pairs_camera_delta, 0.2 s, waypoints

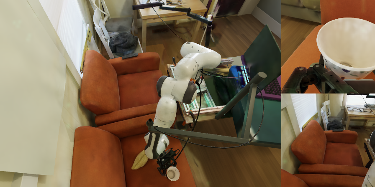R 226 580 1015, 51 86 1, -82 49 -28, 75. Camera 1278, 0 -54 -84

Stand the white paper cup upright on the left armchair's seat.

position x=-7 y=+24 z=+13 rotation rx=-0.9 ry=-0.8 rz=+2.1 grip=-1
